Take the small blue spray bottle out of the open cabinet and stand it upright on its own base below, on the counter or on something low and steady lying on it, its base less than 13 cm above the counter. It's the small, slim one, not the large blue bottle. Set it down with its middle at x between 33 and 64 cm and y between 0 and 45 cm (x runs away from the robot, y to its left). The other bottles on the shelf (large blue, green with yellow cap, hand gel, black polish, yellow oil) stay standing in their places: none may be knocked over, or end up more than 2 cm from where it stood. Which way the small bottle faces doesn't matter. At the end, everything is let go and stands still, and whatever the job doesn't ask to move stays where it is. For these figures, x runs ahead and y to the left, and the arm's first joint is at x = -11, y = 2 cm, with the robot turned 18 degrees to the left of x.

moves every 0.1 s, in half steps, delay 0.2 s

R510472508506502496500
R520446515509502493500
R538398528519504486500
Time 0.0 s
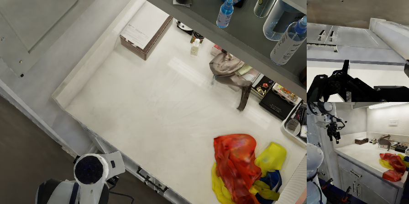C574 R448852293493599513412488545087e444765166

R557358536525506480500
R568334536529510477500
R569326532529510475500
R570326530528510474500
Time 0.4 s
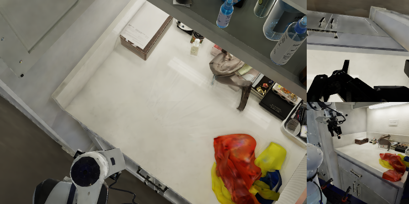C574 R452839299498597523411488544087e442767164

R570328530528512474500
R570330530525512476500
R569332532525512476500
R568332534525512476500
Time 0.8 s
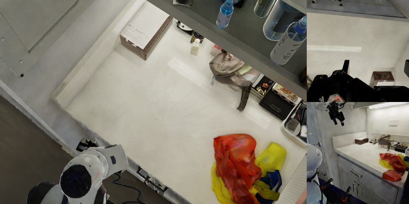C574 R461814305511591539411491546087e439769161

R569332538527512476500
R569332543527510476500
R569332549527510476500
R569332554528510474500
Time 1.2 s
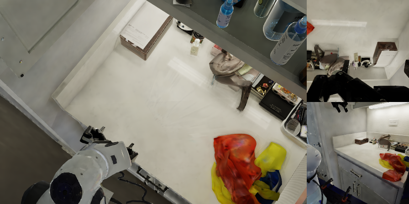C574 R470789309523583551413494548087e436769162

R570330556529510475500
R569330558529510475500
R569328558529510475500
R569328558528510474500
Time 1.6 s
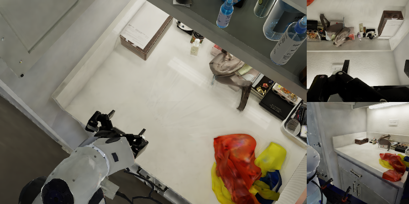C574 R479764315534570562414496551087e435767167

R569326558528510474500
R562340555526508478500
R557352551525508480500
R547378543520508482500
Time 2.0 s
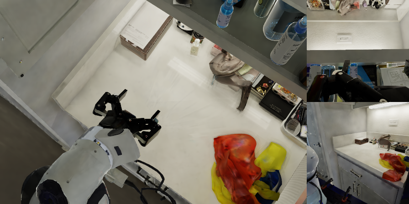C574 R488740322544555571416498554087e436764174

R541400538517506485500
R527434528510506491500
R519458518507504494500
R511474511504504495500
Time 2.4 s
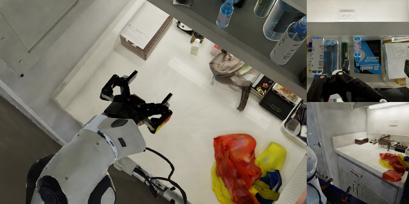C574 R494724327549545575417499555087e438761181

R508480507503504497500
R507482505503504497500
R509484506503504497500
R507488505
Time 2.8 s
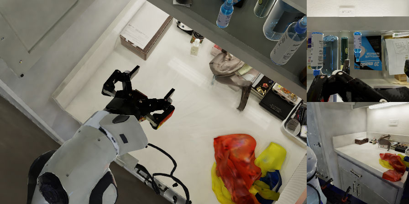C574 R495721328550544575417499555087e439760183

R505492504
R503496503
hold
hold
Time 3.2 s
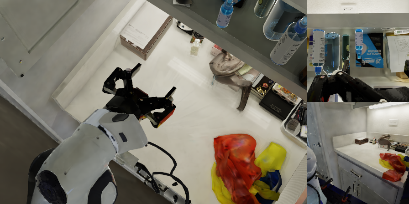C574 R496720329551542575418500557087e438760184

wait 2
R513506516500502500494
R527512535500506500494
R550522568500510500489
R570530595500514500495
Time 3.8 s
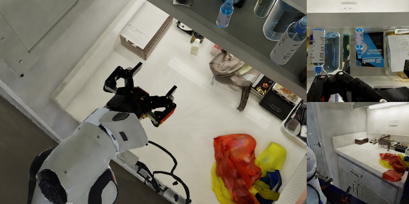C574 R497720330552542574418500557083e439760186

R580532612500514500490
R585532621499514502495
R585528621499514502489
R583524620502514501493
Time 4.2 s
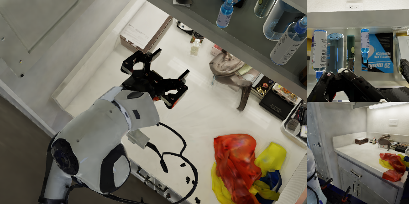C574 R507725341558542570423501563073e443758196

R574518610502514501489
R567516600501512503494
R551510581500510504495
R539508563500508504500
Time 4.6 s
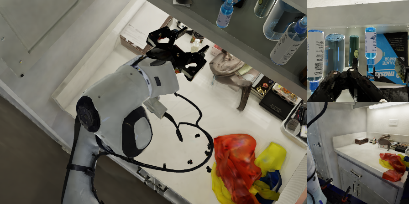C574 R520731358564541565428501569060e453757211

R521502539499506504500
R505498519
R493498506
R487498501
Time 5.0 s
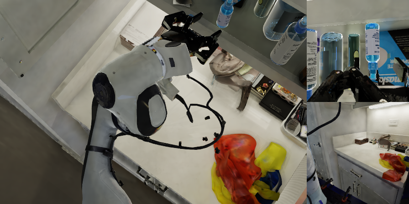C574 R527732367566541563431499572058e461760222

R486502498
R486506498
R487506501
R491504501
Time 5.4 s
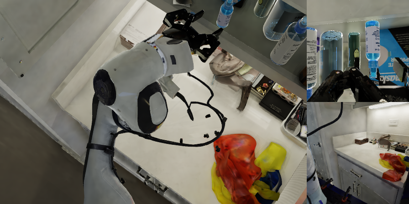C574 R527731368566541563431499573058e462760223

R496502500
R500502500
hold
hold
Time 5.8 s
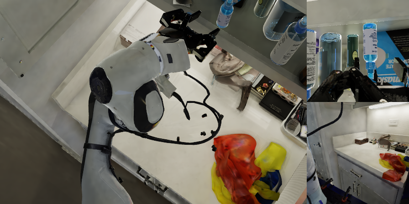C574 R526732368566542562431500573058e462760223

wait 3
R522508520
R540518535
R545522544
R547524549
R541520549
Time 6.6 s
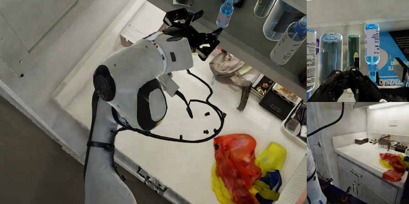C574 R529733369566543561432500573058e463761225

R532512543
R526506536
R520502530
R516500524
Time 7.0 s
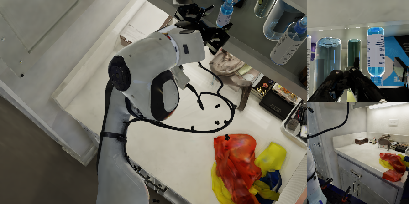C574 R535738375566543561432501574058e468764231

R513498520
R514498519
R514498519
R514500519
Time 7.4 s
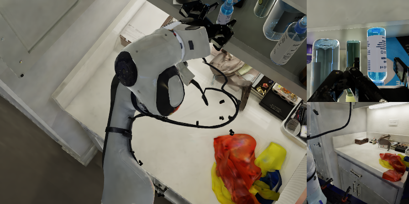C574 R538740378566543561432500574058e470766234

R510500517
R507498514
R505494509
R502492505
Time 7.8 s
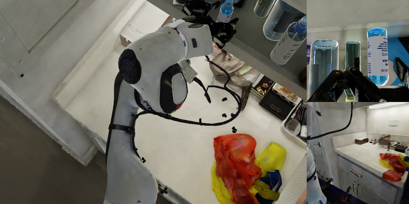C574 R539741380566543561432500574058e471767236

R502492505
R500492504
R500494504
R500496504
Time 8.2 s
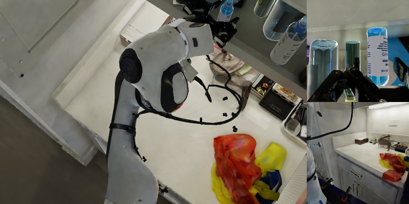C574 R540740380566543561432500574058e472767237

R501498503
hold
hold
hold
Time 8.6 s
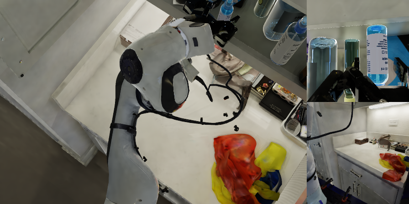C574 R540740381566542562432500573058e472767237

hold
R500500500500500500460
R500500500500500500460
R500500500500500500460
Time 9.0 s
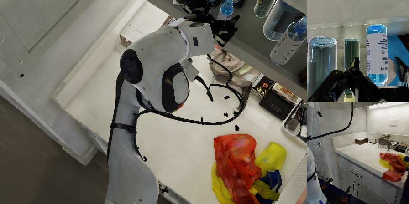C574 R540740381566542562431500573057e472767237

R500500500500500500460
R500500500500500500465
R500502500500500500468
R500502500500500500469
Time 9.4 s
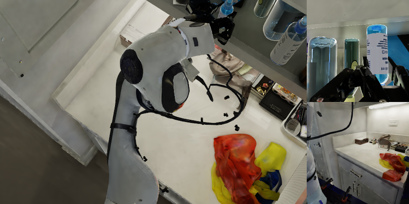C574 R540740381566542562431500573032e472767237

R500502500500500500469
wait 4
R499492497
R497484497
R481472482
R466462467
R435468437
R409478410
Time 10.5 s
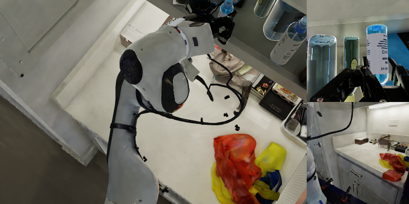C574 R539738381566541563431500572032e471767236

R398494394
R399508386497504503490
R423518396497506503490
R442524408499506504490
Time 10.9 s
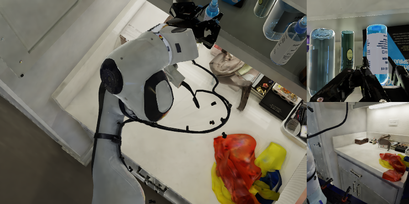C574 R528732374565540565429500571032e465762229

R469526433500506504490
R486524454500506504490
R495522470502504505490
R497518480502504505490
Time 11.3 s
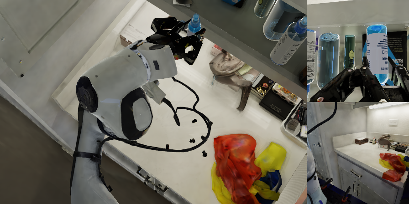C574 R519732364566541563430502571032e457758218

R496514483502504505490
R496510483502504505490
R493506484
R494502489
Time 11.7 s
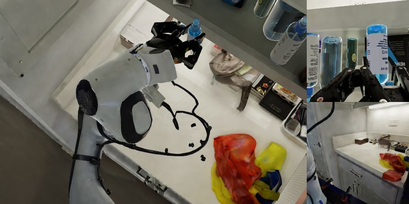C574 R519734362566542562431502572032e455758216

R494502493
R496502500
R499502504
R500500504
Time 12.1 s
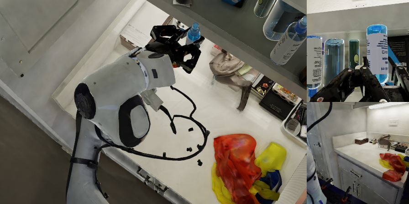C574 R518734360566542562432500573032e454758214

R502498505
R502498505
R500498504
R500498504
R500498504
R500498504
R500498504
R500498504
R502498505
R503496503
R501496503
R501496503
R501496503
hold
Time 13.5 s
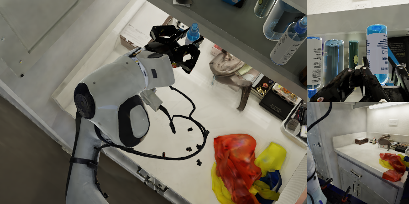C574 R518735360566542562432500573032e454758214

hold
hold
hold
hold
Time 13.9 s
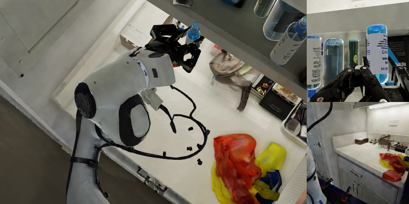C574 R518734361566542562432500573032e454758214

hold
R498532499
R498564499
R497618501
R498658495501504498490
R500684485501508498490
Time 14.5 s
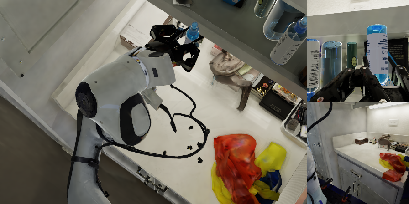C574 R518738363565543563431500572032e454758214

R500694474501510498490
R496694466501510496490
R495692464501508496490
R493690465503508497490
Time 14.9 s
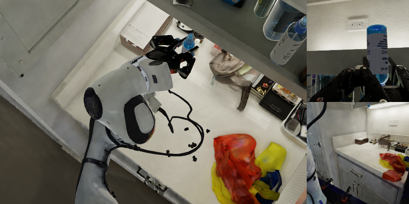C574 R518764366566544562432500573032e453758213

R492688467503506499490
R493686469
R493686475
R494686483
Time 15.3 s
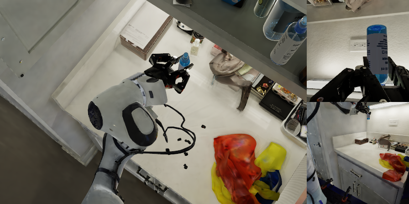C574 R517793365568543560434501575032e453758213

R494688487
R495688491
R497688492
R499686493
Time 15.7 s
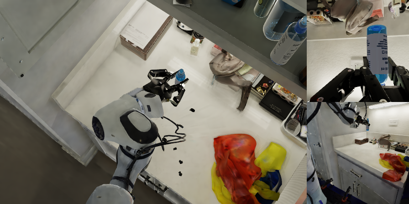C574 R516821364568543560434501575032e457759218

R498684495
R494668498
R492652499
R492620499
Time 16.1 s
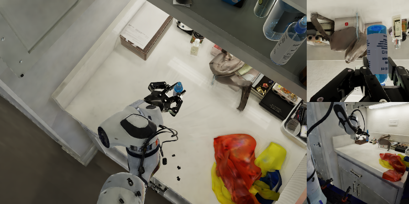C574 R516850364568544559434500575032e466762227

R494594498
R495552496
R497522497504502495490
R499500497504500495490
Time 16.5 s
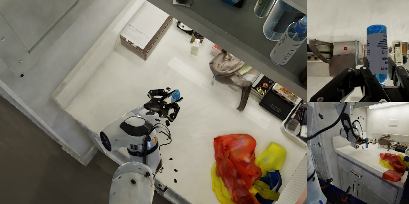C574 R516869365568545559434500576032e473767236

R499490497504500495490
R499490497504500495490
R500492496504500495490
R500494494
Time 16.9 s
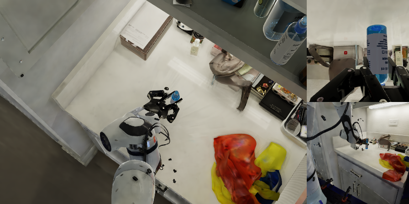C574 R515872365568545558435500576032e475768237

R501496492
R502498490
R500498489
R499498491
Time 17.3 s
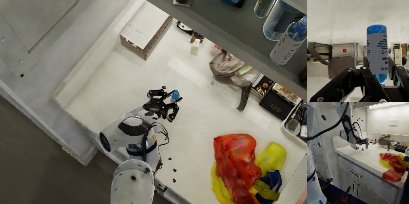C574 R515871365568543559435499576032e474768238

R499496491
R499496493
R500496496
hold
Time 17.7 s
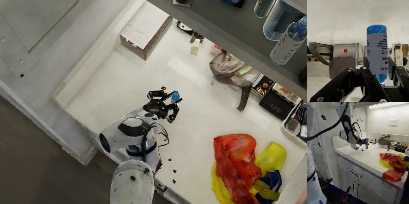C574 R515871365569542559435500576032e474768238

hold
hold
hold
hold
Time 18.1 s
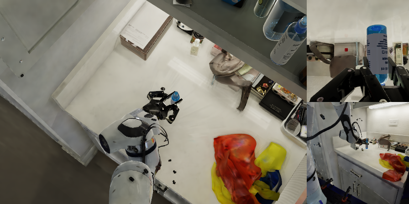C574 R515871364569542559435500576032e473767237

R499508502
R499514502
R499516502
R501520503
R500524504
R500524506
R499528508
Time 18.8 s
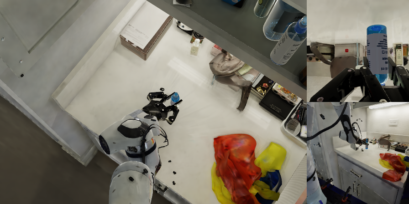C574 R515871363569542559435500576032e473768237

R501530509
R501528509
R501524509
R501518509
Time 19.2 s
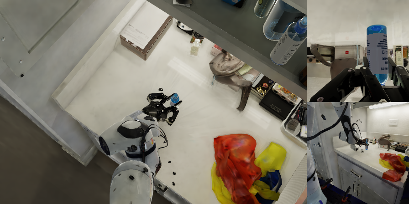C574 R515873363569542559435500576032e474768238

R501518509
R501518509
R501518509
R501518509
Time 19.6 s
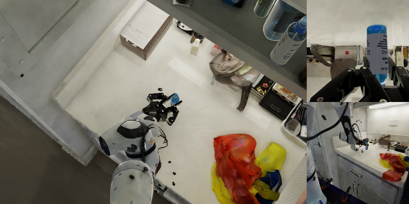C574 R515874363569541559435500576032e474768238

R500518506
R500500500500500500490
R500500500
hold
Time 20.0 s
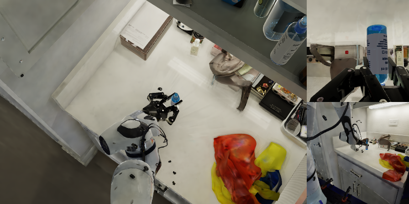C574 R516874364569541559435500576032e474769239

hold
R500500500500500500540
R498500499500500500540
R498498499500500500540
R497496497500500500540
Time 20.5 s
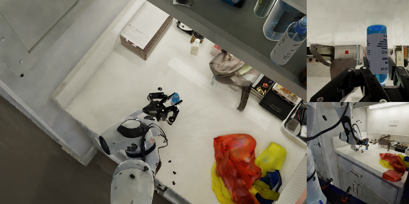C574 R516874364569541559435500576035e474769239

R484480487501500498538
R469468475501500498529
R443446449501500498519
R421426423501502498510
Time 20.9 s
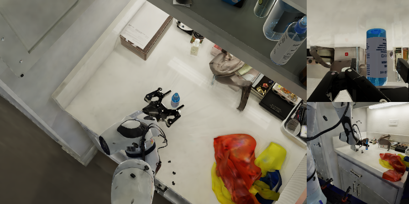C574 R515875364569541559435500576072e474768238

R414416409
R416414404
R434428411
R450442420
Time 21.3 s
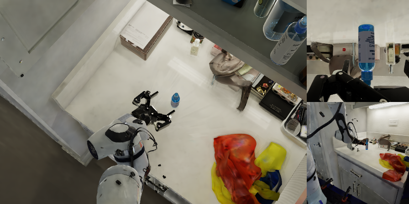C574 R504869359569541560434499575087e467764233

R471462439
R485476457
R493486469
R494492476
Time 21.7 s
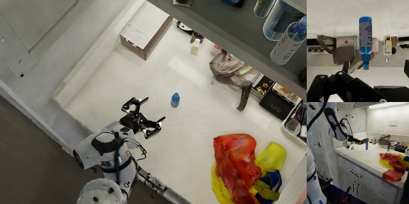C574 R497861351570539560435499576087e457760223

R495494481
R494492483
R495490485
R498490488
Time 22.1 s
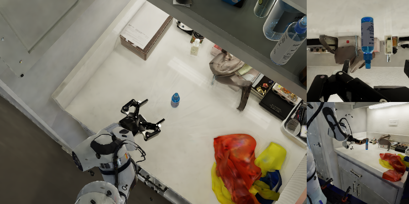C574 R497861349570540560435499576087e456759221

R501494492
R501498496
hold
R501504503
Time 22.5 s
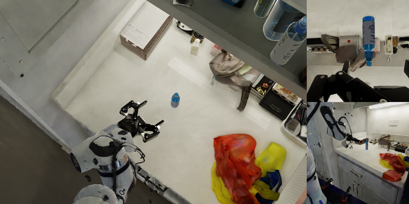C574 R496859347570540559435500576087e454759219

R501504503
R501504503
R500504504
R499504504
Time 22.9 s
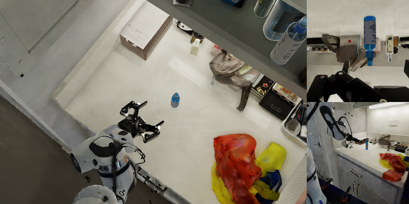C574 R496859347570540559435501576087e454759219

R499504504
R499504504
R500504504
R500504504
R500502504
hold
R500498504
R500498504
R500498504
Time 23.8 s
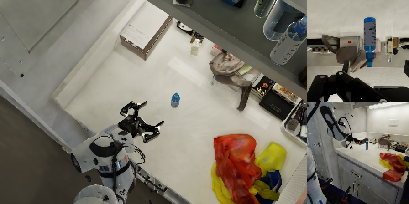C574 R496860347570541559435501576087e454759219

R500498504
R500498504
hold
hold
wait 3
